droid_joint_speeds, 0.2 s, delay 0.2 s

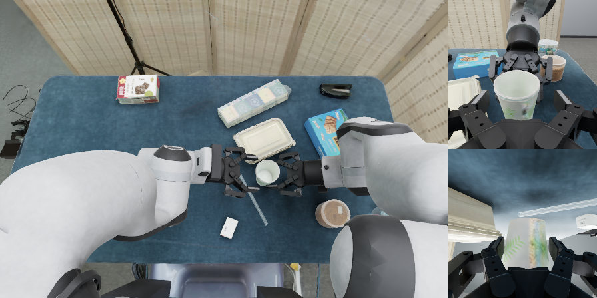R joints 11 27 -26 -134 73 101 -26, 441 -168 78, 0 89 -46, -100 0 0, 59. L joints -30 21 9 -136 -107 113 110, 433 -116 123, 5 -95 -31, -100 -5 1, 85. Camera 244 -36 821, 35 2 -94, 6 -100 0

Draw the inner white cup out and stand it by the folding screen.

[-0.04, 0.09, 0.02, 0.07, -0.06, -0.02, -0.04, 0.31, -0.05, 0.09, -0.05, 0.10, -0.09, 0.05, 0.00, 0.00]
